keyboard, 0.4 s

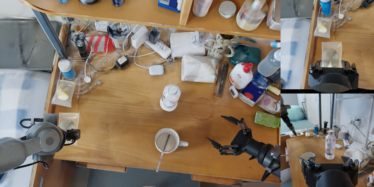R 246 1139 189, -71 47 53, 60 0 80, 89. L -263 1250 191, 0 97 25, 100 0 -2, 68. Camera 1330, 0 97 26, 100 0 0

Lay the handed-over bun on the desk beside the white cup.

R> a81 r1 s5 q10 L> d63 r42 w7 e25 x2
